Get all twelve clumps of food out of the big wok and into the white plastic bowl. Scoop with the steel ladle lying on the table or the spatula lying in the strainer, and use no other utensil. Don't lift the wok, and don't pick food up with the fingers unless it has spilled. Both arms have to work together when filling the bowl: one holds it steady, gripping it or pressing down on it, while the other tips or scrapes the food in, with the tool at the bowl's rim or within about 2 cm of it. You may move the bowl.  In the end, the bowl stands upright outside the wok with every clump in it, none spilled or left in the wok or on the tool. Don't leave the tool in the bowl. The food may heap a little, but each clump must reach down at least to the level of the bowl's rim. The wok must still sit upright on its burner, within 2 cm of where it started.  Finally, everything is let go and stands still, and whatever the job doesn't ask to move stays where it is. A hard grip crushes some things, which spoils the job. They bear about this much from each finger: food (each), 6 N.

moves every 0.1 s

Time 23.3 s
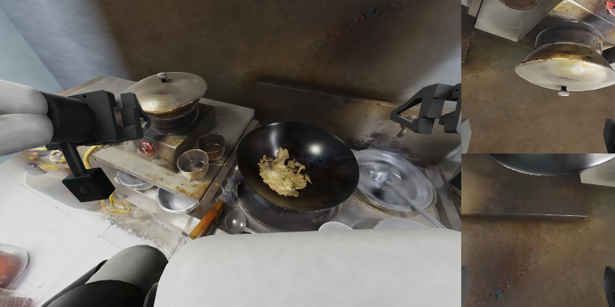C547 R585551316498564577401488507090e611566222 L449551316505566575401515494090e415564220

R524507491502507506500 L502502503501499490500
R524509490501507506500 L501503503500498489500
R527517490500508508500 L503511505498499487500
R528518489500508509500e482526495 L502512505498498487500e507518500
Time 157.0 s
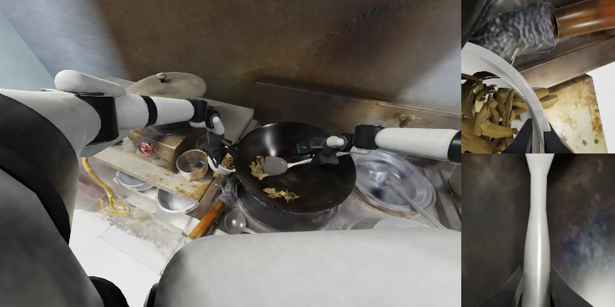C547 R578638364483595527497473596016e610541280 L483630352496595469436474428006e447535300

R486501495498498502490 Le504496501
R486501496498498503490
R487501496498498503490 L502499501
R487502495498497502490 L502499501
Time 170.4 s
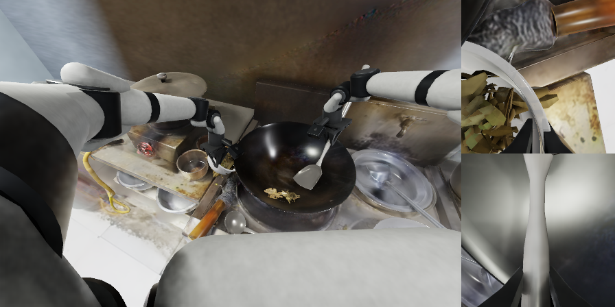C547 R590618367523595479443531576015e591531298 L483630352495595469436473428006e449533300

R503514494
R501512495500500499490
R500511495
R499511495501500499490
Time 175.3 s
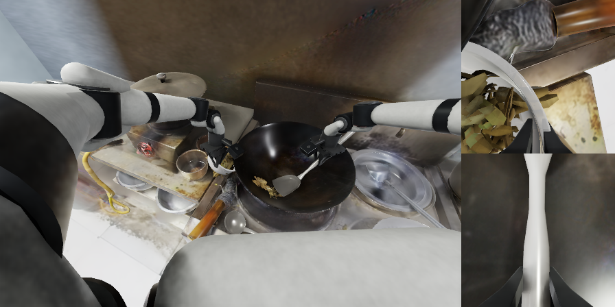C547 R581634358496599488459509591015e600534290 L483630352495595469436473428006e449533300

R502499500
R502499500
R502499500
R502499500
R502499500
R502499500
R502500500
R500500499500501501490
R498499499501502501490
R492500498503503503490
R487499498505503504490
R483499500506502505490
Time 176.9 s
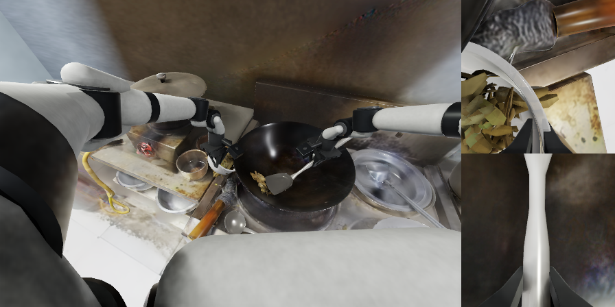C547 R575634356489599496463499593015e603532287 L483630352495595469436473428006e449533300

R488501501502500505490
R487501501502499505490
R486501500502499505490
R485501500501499505490
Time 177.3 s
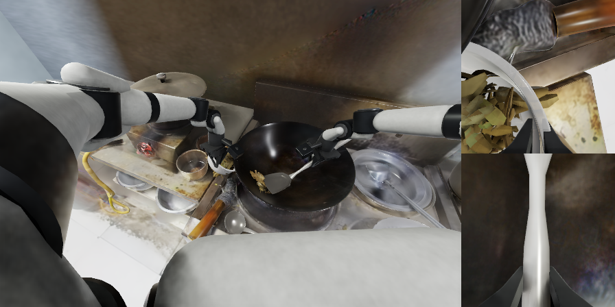C547 R574634357485599498464496593015e603533287 L483630352495595469436473428006e449533300

R487501500501499504490
R488500499500498503490
R489500500500498503490
R489500500500498503490
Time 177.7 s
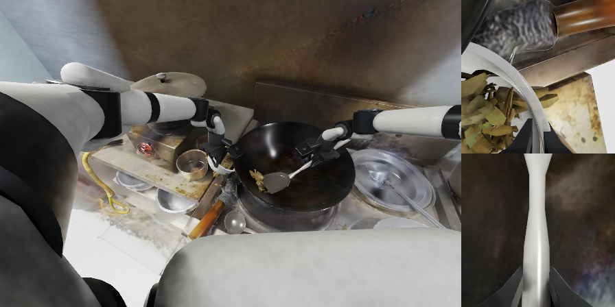C547 R574634357484599499464495593015e603533287 L483630352495595469436473428006e449533300

R489500499
R490500499
R491500499
R491500499
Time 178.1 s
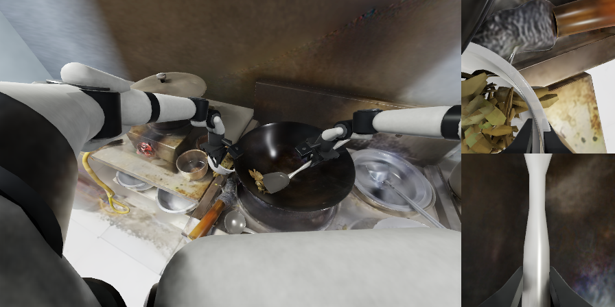C547 R573634357483599499463495593015e603533287 L483630352495595469436473428006e449533300

R492499499
R492500499
R492499500
R493500499
R493500499
R493500499
R493500499
R493499499
R493499499
R493499500
R493499500
R493500499
R494500499
R494500499 L501500494499499500495
R493500499 L502500488499498500495
R494500499 L505499474497495500495
R494499500 L504498467495492499495
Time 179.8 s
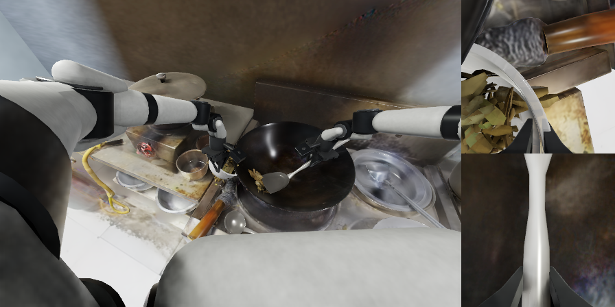C547 R573634357483599499463495593015e603533287 L485630345496594465439470427006e447531299

R494499500 L501497479497495499495
R495500503501497501490 L500498481498494500495
R495500506502495501490 L502498477497493501495
R497501505502495500490 L503498478497495500495
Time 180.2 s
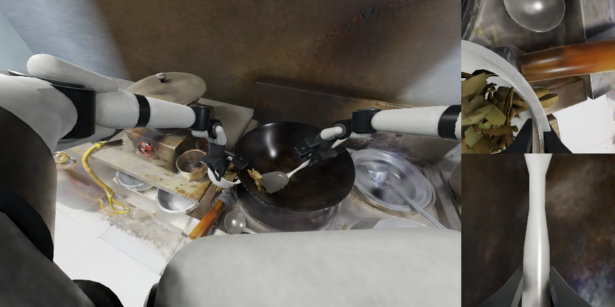C547 R572634358482598500460493591015e603534287 L487630336499592461444467424006e443529296

R498501509504494501490 L502498486498496500495e490500495
R498502514506492501490 L500498489499496500495e490500495
R495504511505495503490 L499499492
R492504507505498505490 L499500495
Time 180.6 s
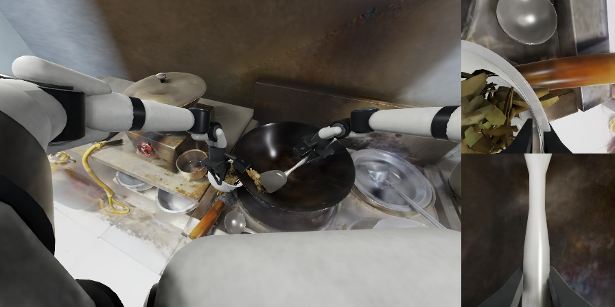C547 R570635362479598504452486587015e602536289 L487629333501591460447466422006e441529295

R493503504503499505490 L499500498
R492502502502499505490
R491502502501499505490
R490502502501499506490
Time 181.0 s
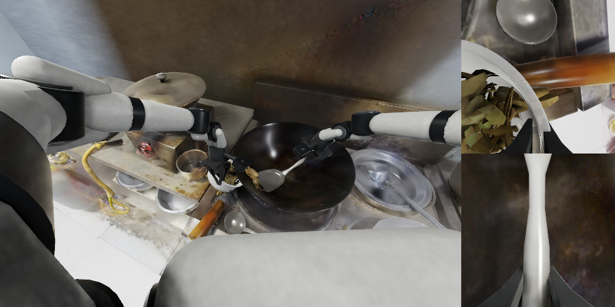C547 R568636362474596505453482586015e602538289 L487629333501591460447466422006e441529295

R488502501502499506490
R489501501501500505490
R488501501501500505490
R487501500501499505490
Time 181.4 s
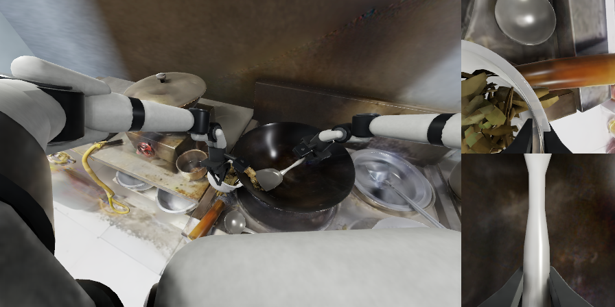C547 R567637363469595507454479586015e602539289 L487630332501591459447466422006e441529295

R489501501501499504490
R489500500501499503490
R490499500
R490498501
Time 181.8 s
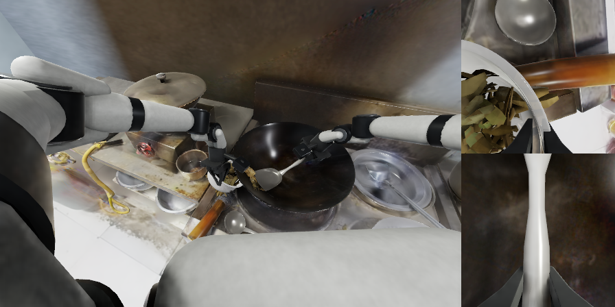C547 R566637363467594507454478586015e602540289 L487630332501591459447466422006e441529295

R490498501
R491498501
R491498501
R491499501
R491498501
R491499501
R491498501
R491499501
R491499501
R491499500
R495498501
R499497502
R511493504501500498490
R526490507501501494490
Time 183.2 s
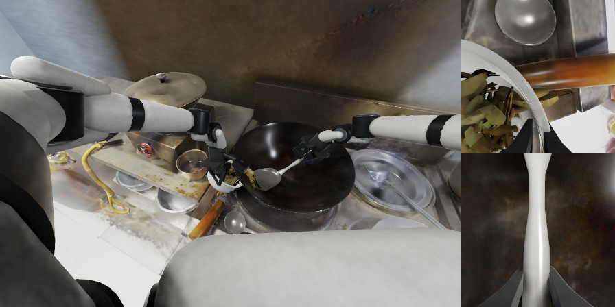C547 R565636363466594507453477585015e602540289 L487630332501591459447466422006e441529295

R541482513502502488490
R551475517503503484490
R554470522504504482490
R554470520503505482490
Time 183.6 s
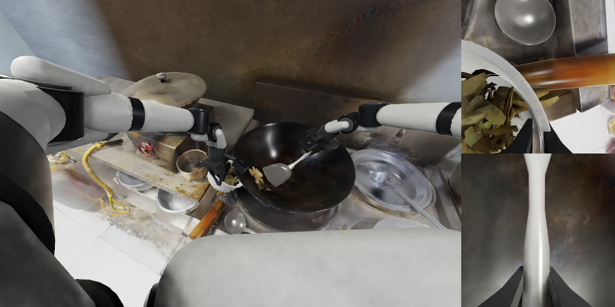C547 R576629368480598509450482584015e602535289 L487630332501591459447466422006e441529295

R543477515503504487490e505491495
R533483511503503491490e506495495
R525491505501504494490
R519498499499503495490
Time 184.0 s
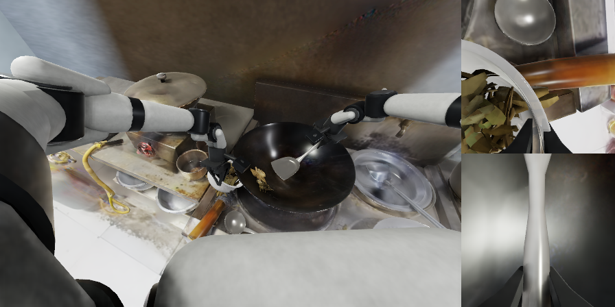C547 R582624372488599513449483584015e603533288 L487630332501591459447466422006e441529295

R517496501500503496490
R517496501500503496490
R517496501500503496490
R517496501500503497490
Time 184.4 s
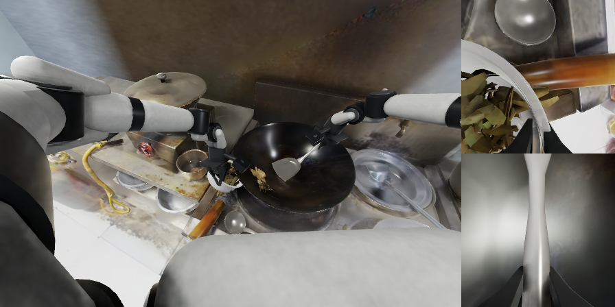C547 R583625372490599512450484585015e603533288 L487630332501591459447466422006e441529295

R513497500500502498490
R509498501
R505498501
R502497502
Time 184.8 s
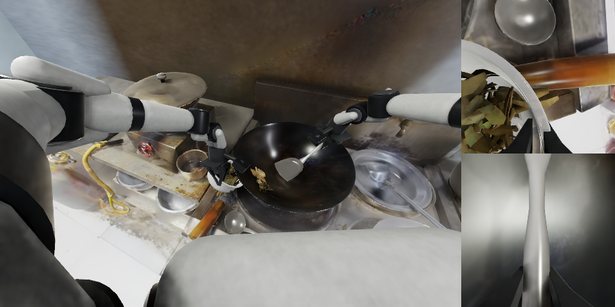C547 R586625371491599512450485585015e603533288 L487630332501591459447466422006e441529295

R501498501
R501498501
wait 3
R499504501500500502490 L500499498
R499509501499499504490 L500499496
R494522498498498506490 L500499494499499500495
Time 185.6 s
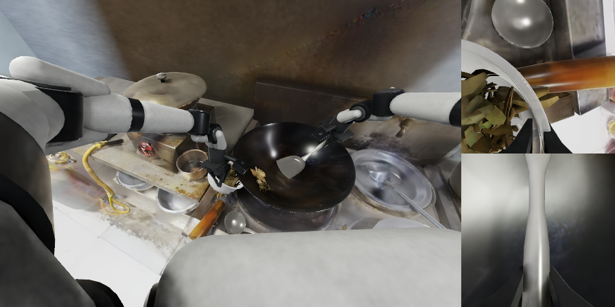C547 R588625373489599512451484586015e603535289 L487630330501591459447465422006e440529294

R486535494497497507490 L499498494
R479535492498497505490 L499498495
R479528493500499502490 L500498496500499500495
R482514496502500500490 L500498499
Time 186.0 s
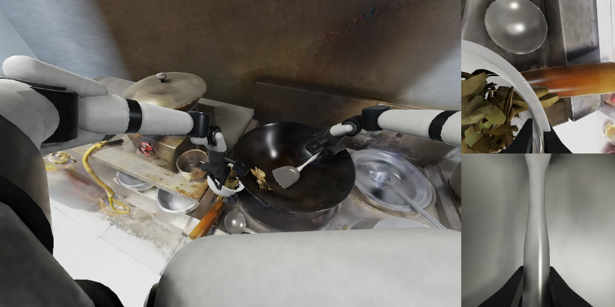C547 R585637370486599508451486586015e601541290 L487630328502591458448465422006e439528294

R482505498503500500490 L499498501
R481499495503501500490e507498492 L499498501
R480497493503502501490e509496490 L499498501
R478497490503501502490 L500498501
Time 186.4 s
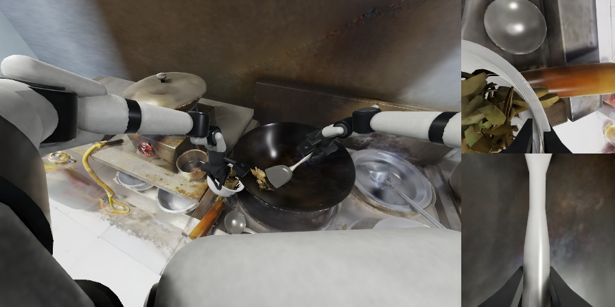C547 R577636369487598514452482586015e603540288 L487630328502591458448465422006e439528294

R484497491 L500498502
R485498491501500502490 L500498501
R487497496
R487498497
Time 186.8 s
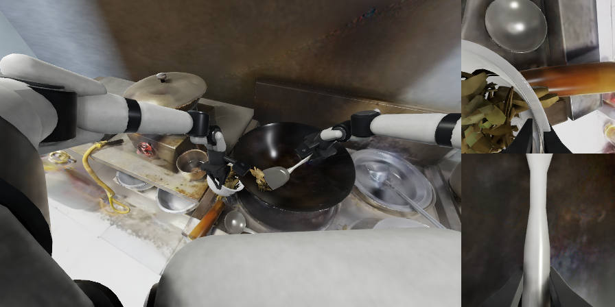C547 R575635365487598514454481587015e605538286 L487629328502591458448465422006e439528294

R488498497501500502490
R486498497
R485498497500500503490
R486498498500500503490
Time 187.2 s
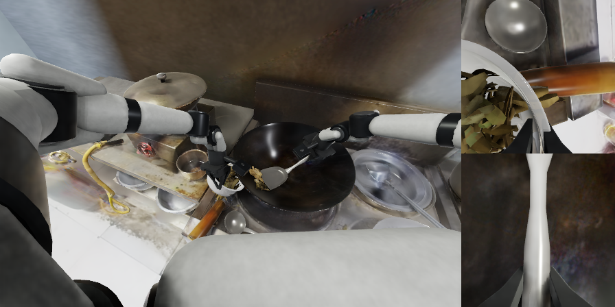C547 R572635364486598514455481587015e605538286 L487629328502591458448465422006e439528294

R488499498500500503490
R488499498500500503490
R490499498
R492499499
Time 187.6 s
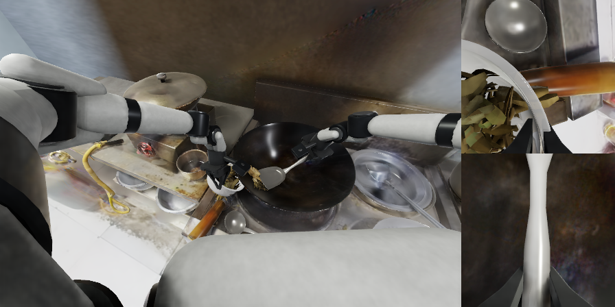C547 R570635364485598514456481588015e605538286 L487629328502591458448465422006e439528294

R494500499
R494500499
R494500499
R493500499
R495499500
R496499500
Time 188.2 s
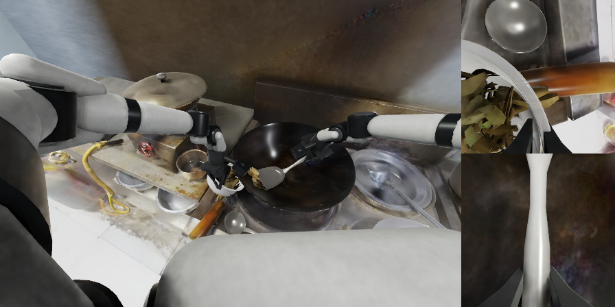C547 R570635364484598514456480588015e605538286 L487629328502591458448465422006e439528294

R497499500
R498499500
R498499500
R498499500
R498500500
hold
R496501501501497502490 L502500496499499500495
R494502503502496503490 L503500492498498500495
R492505502502495506490 L504500488498498500495
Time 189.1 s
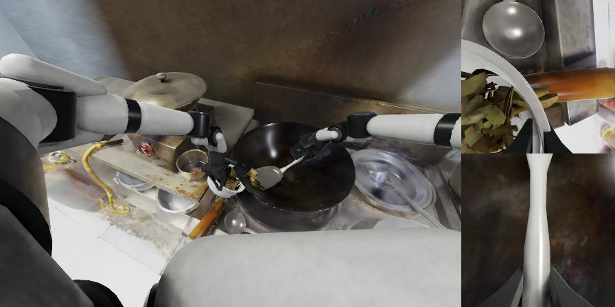C547 R566634365479596516453476585015e605538286 L488630326503590457450464421006e439528293

R490506502501496509490 L504499489498498500495
R489508497499498509490 L502499494
R489507494497501509490
R486503492497501509490
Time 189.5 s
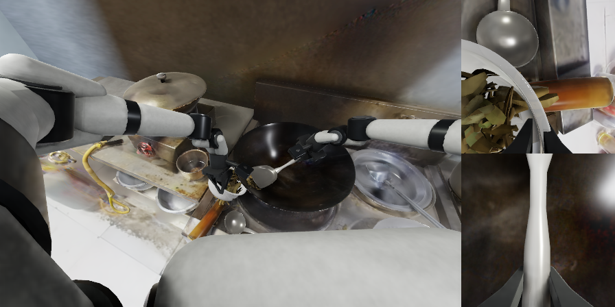C547 R562636364467593514455471585015e605541287 L489630324503589455451463421006e439527293

R486500492498501508490
R486497493498501506490
R485495492498500506490
R487495493498500505490
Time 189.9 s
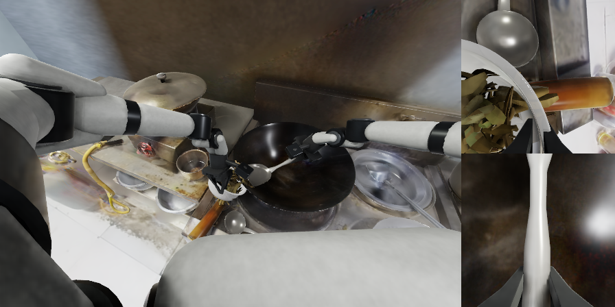C547 R555634362459590512459469586015e605542286 L489629324503589455451463421006e439527293

R489495493499500504490
R492495494499500503490e505502495
R494494494499501502490e505501495
R495495495498500501490
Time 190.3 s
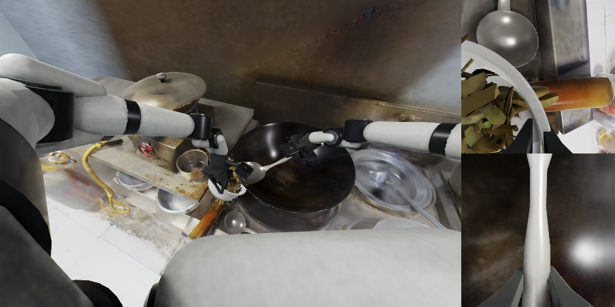C547 R550631360453588513461467586015e606542285 L489629324503589455451463421006e439527293

R495495495
R496499496498499501490
R493500497499498503490
R494507496499498505490
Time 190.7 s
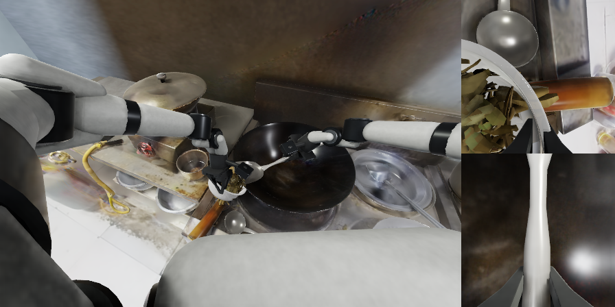C547 R547630359451586511460466585015e606543285 L489629324503589455451463421006e439527293

R496512497499499505490
R500515497498500506490
R505513499497499506490
R506509499496498507490
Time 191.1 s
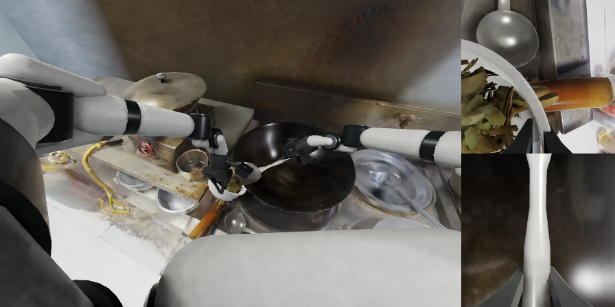C547 R545633359442581509462464585015e605548286 L489630324503589455451463421006e439527293

R506505499495497508490
R504506496494496509490
R503507495494496510490
R502507494494496508490
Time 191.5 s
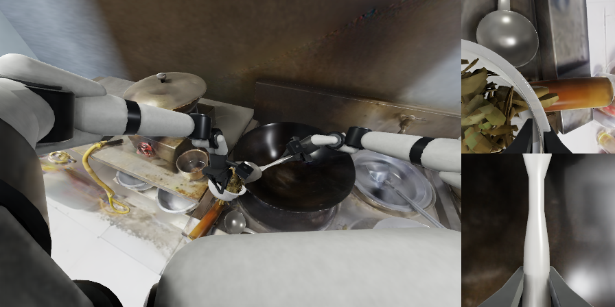C547 R545632360431572501463463585015e603554288 L489630324503589455451463421006e439527293

R502506494495497506490
R502501494497499500490e502505496
R503496494499500496490e508494492
R504485493501500489490
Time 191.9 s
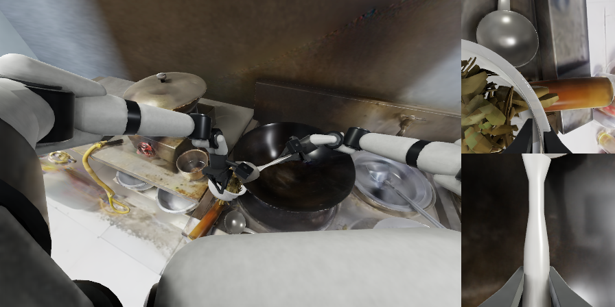C547 R543631358430571498462465585015e603554287 L489630324503589455451463421006e439527293

R508476495503501482490
R505464500506500479490
R503463503507500480490
R499464503506500480490
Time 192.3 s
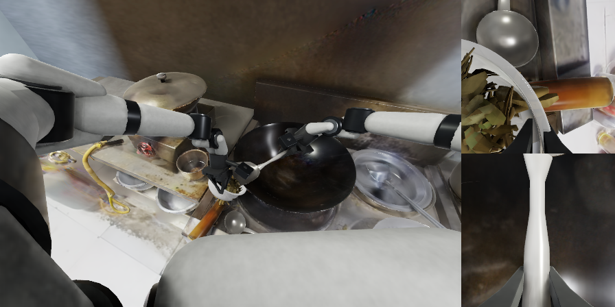C547 R542621356448585503454469584015e607540284 L489630324503589455451463421006e439527293

R497465502506501480490
R494465500505500479490e499477498
R493466500505500479490e497482501
R489468499506501480490
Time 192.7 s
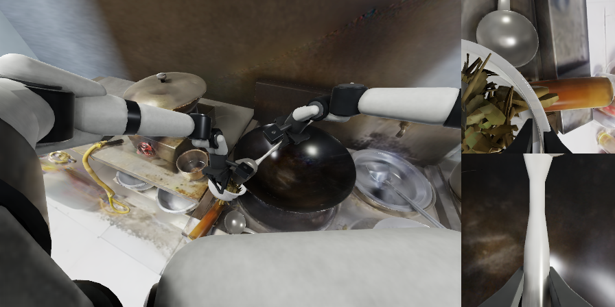C547 R537607356476596512447477582015e605530285 L489630324503589455451463421006e439527293

R487468499506501480490
R480469497505500480490
R479469499506500480490
R480471499506500482490
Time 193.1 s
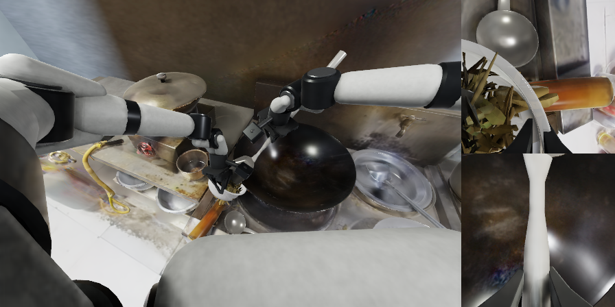C547 R530598353499598519443484581015e599523290 L489630324503589455451463421006e439527293

R483475499505500485490
R488480500504500487490e480489512
R492484500504501489490
R495487500503501491490
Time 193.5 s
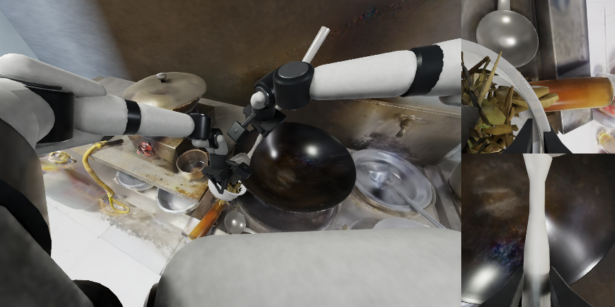C547 R523590352517595525440490579015e589518295 L489630324503589455451463421006e439527293

R497487500503501492490
R499489502502501493490
R500490503502501494490
R502491503502502495490e487483500
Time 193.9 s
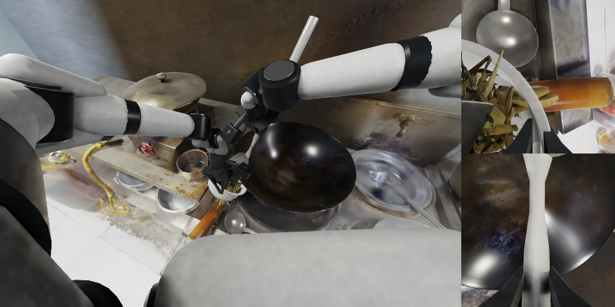C547 R520587350524593528438493578015e584515296 L489630324503589455451463421006e439527293

R503491503502503495490e486481499
R500490505503502495490
R499489506504501496490
R502493504502501497490
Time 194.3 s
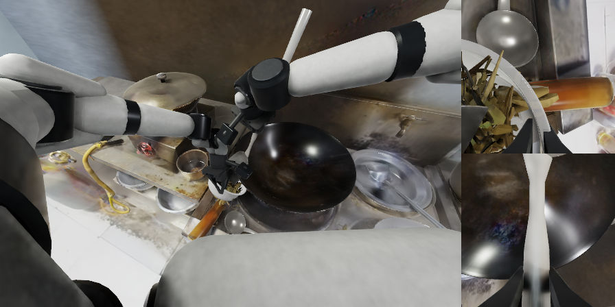C547 R519585350528591530437494578015e580510296 L489630324503589455451463421006e439527293

R506497503
R506497504
R506497504
R507497504
R507497504
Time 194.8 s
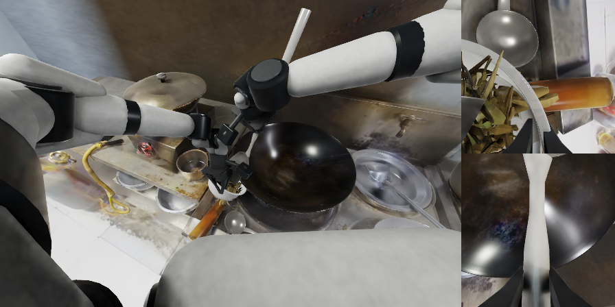C547 R519585350529591530438495578015e579510296 L489630324503589455451463421006e439527293

R505497503
R503498502
R502498501
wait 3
R508499502499500503490
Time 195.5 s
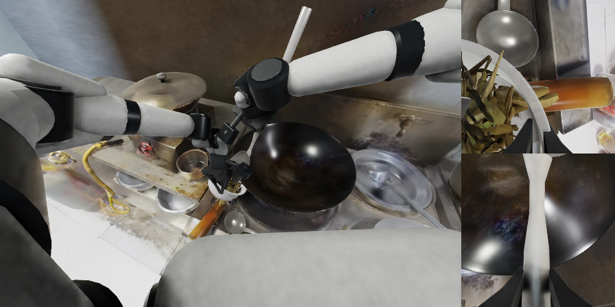C547 R520585351530591530438495578015e579510296 L489630324503589455451463421006e439527293

R516500504499500506490
R527502507498501510490
R532507506496500512490
R533507506497501512490
